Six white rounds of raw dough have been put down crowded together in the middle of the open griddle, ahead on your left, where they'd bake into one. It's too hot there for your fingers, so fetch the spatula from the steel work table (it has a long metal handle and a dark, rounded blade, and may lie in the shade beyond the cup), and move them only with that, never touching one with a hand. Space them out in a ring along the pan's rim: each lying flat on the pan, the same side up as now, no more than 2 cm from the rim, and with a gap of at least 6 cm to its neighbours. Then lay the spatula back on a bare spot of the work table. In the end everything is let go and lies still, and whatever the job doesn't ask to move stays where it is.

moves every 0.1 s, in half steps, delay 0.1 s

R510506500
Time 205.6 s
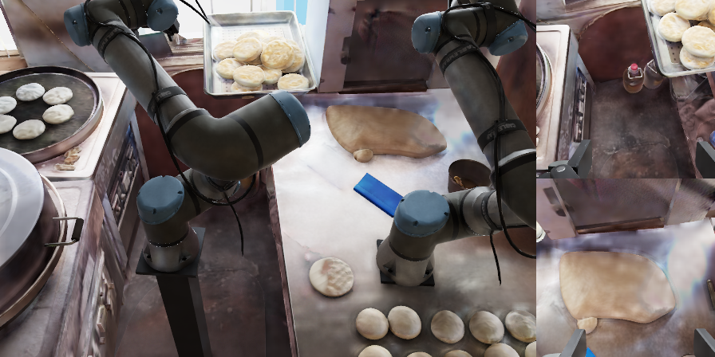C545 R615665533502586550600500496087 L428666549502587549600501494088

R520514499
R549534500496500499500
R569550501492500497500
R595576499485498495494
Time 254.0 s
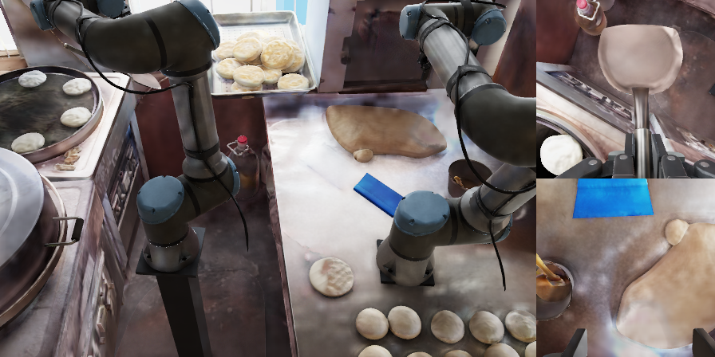C545 R621697535497600505436495577086 L389708579507600504550500414018

L657500459513468480490
L659504459515468482490
L656506461517468483490
L658510463517466483490
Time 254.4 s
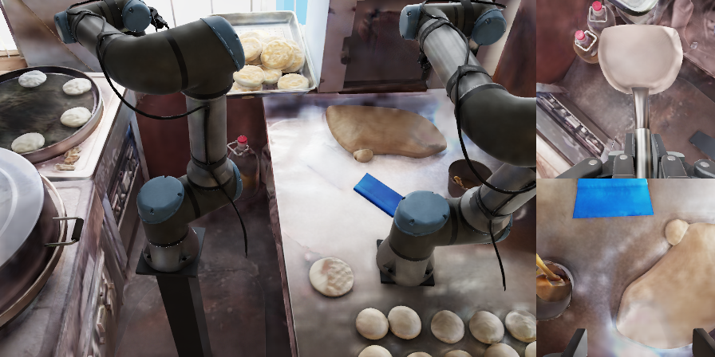C545 R621697535497600505436495577086 L417709571517597515567500426018

L656512463519468483490
L658516465519468483490
L656520465521468485490
L655524466521466485490
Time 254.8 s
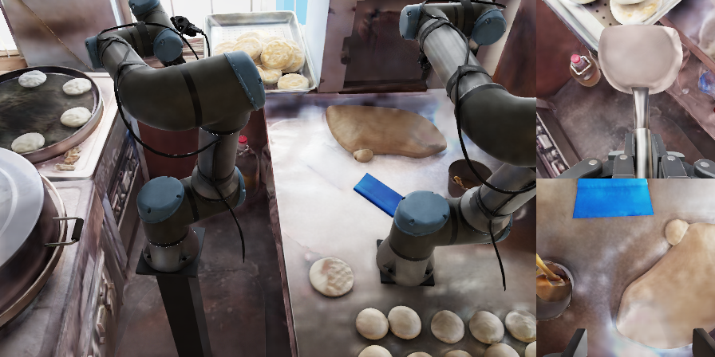C545 R621697535497600505436495577086 L446711565522593530581500441018

L655526466522466487490
L651530468522468487490
L649532469522470489490
L640538472522470491490
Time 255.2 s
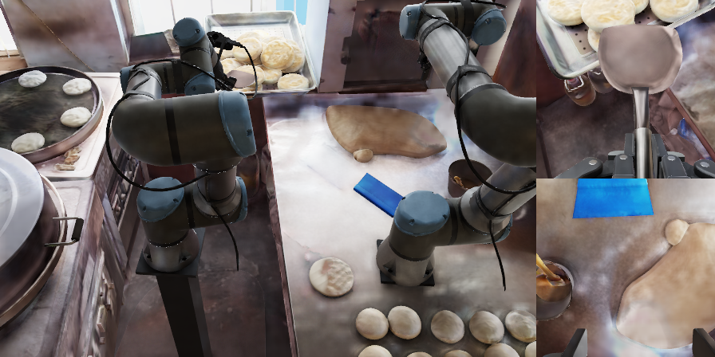C545 R621697535497600505436495577086 L474716559521585548591500460018

L638544474522470491490
L631552477523470494490
L629556478521472493490
L623566481521472497490
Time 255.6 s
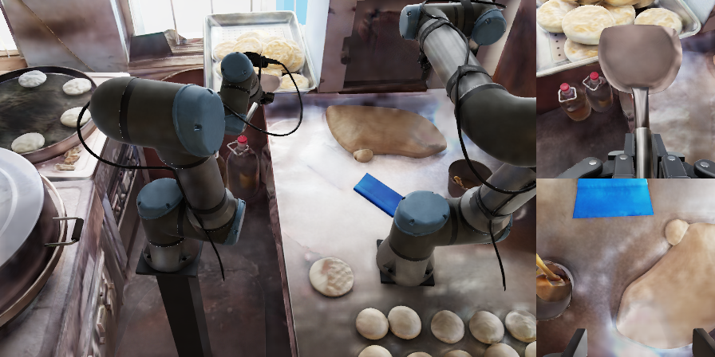C545 R621697535497600505436495577086 L499723554514576563597500478018

L618574483519474497490
L609594487518478499490
L601610490514482498490
L574630496508490499490
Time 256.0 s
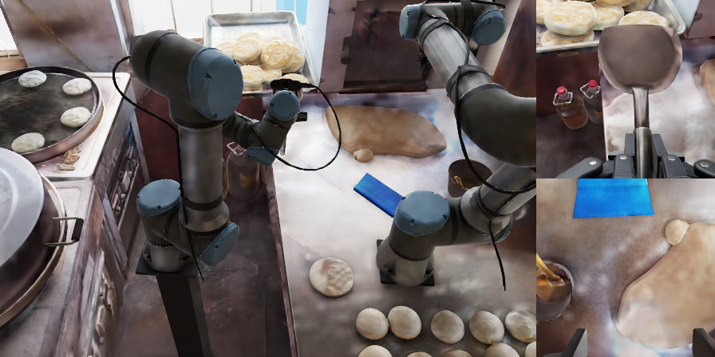C545 R621697535497600505436495577086 L520738552505568573600500493018

L553636498
L524620502
L512598500
L502560500
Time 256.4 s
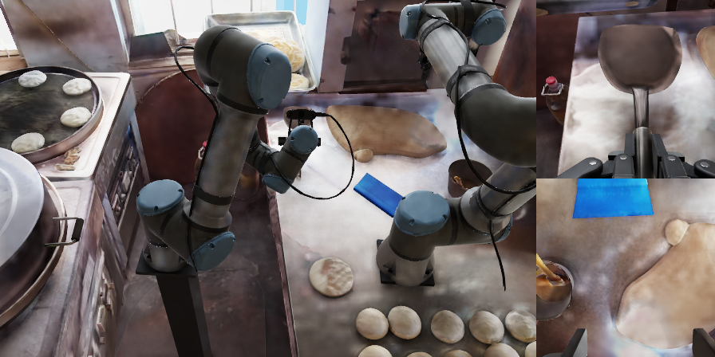C545 R621697535497600505436495577086 L529760551503566575600500496018

L500542500
L502516500
L500508500
hold
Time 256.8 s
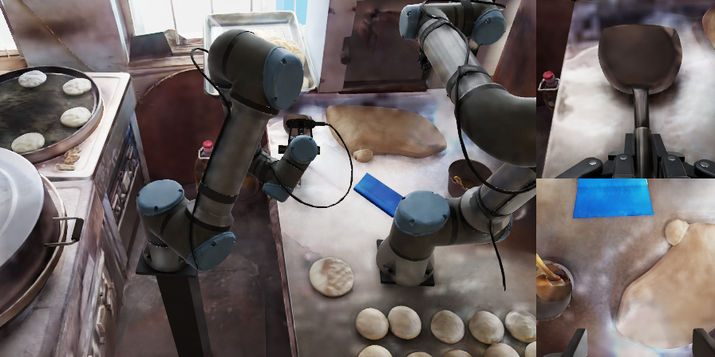C545 R621697535497600505436495577086 L529767551503566575600500496018

hold
hold
L500502500500500500524
L500502500500500500524
L500488498500500500530
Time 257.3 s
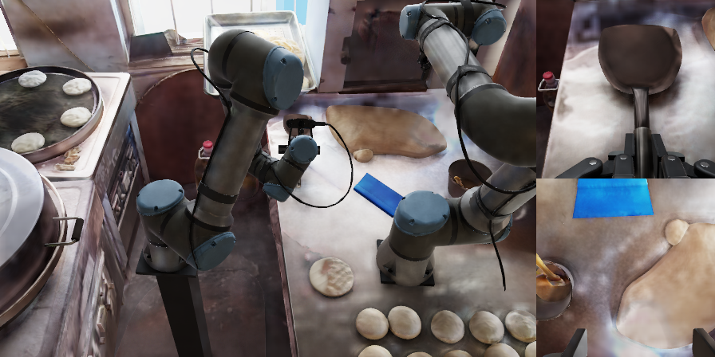C545 R621697535497600505436495577086 L529767551503566575600500496022

L498476498500500500522
L498442486500500500524
L498420473500500500515
L499394453500500500527
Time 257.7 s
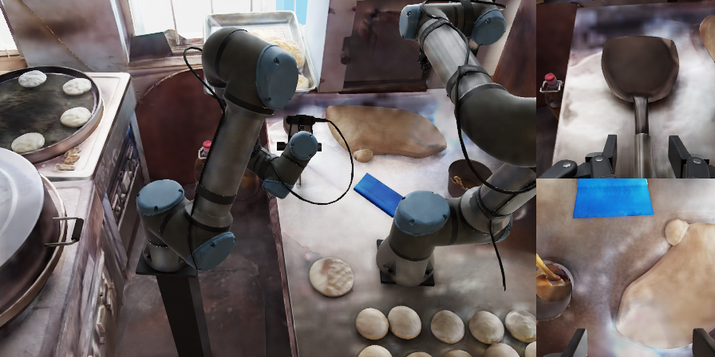C545 R621697535497600505436495577086 L529761550503566575600500496054

L499392443500500500515
L498398435500500500522
L498410437500500500510
L499436453500500500511
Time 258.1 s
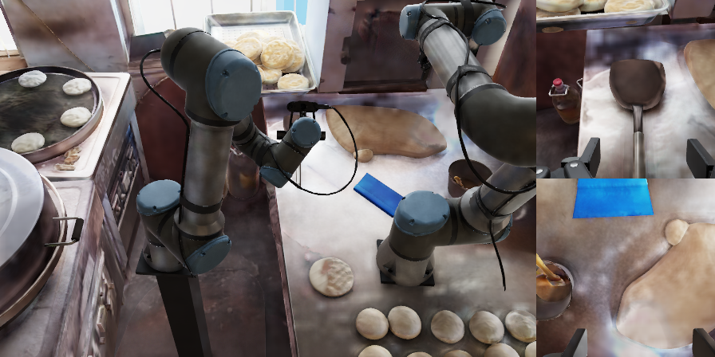C545 R621697535497600505436495577086 L528742540502566575600500496080

L499456467
L500482486
L501492494
hold
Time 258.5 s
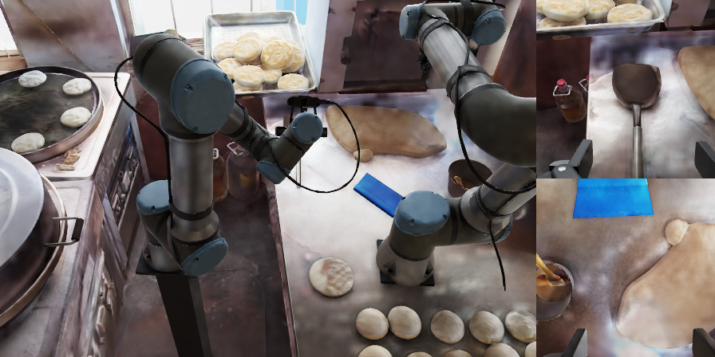C545 R621697535497600505436495577086 L528735535502566575600500496086

hold
hold
hold
hold
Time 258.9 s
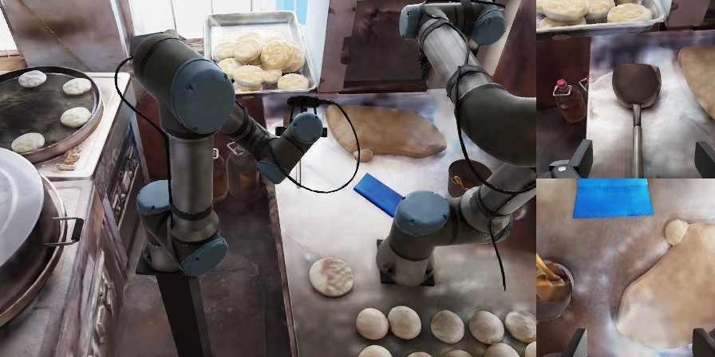C545 R621697535497600505436495577086 L528735535502566575600500496086

hold
hold
hold
hold
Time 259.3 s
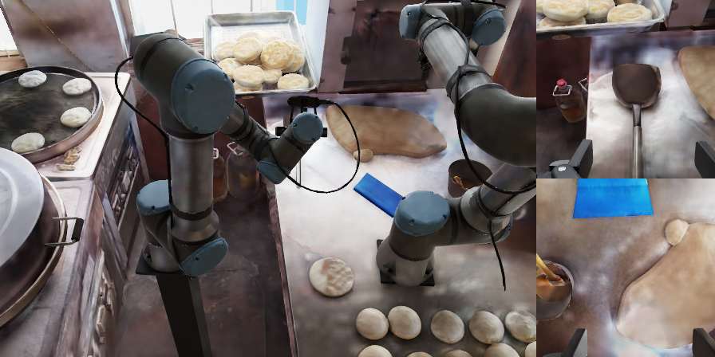C545 R621697535497600505436495577086 L528735535502566575600500496086

hold
hold
hold
hold
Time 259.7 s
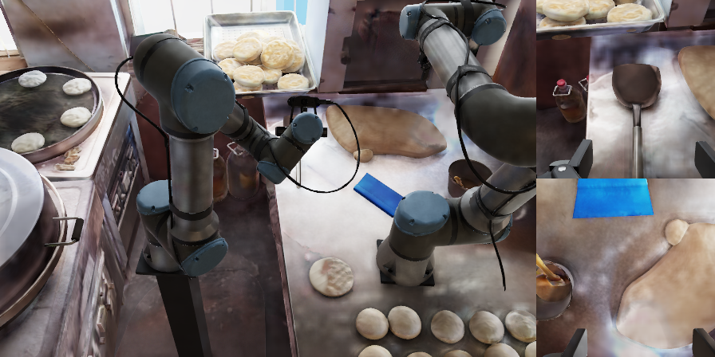C545 R621697535497600505436495577086 L528735535502566575600500496086

done
